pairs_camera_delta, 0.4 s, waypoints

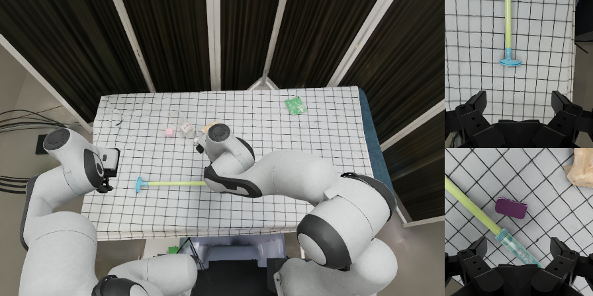R -14 79 1107, -1 39 92, 70 -65 29, 85. L -405 104 963, 4 39 92, 1 92 -39, 85. Camera 1166, 0 -40 -92

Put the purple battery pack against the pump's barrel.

R: position x=-27 y=-8 z=+12 rotation rx=-0.3 ry=+4.9 rz=+9.4 grip=-1 | L: position x=-5 y=-2 z=-23 rotation rx=-0.6 ry=-2.5 rz=+1.1 grip=+1
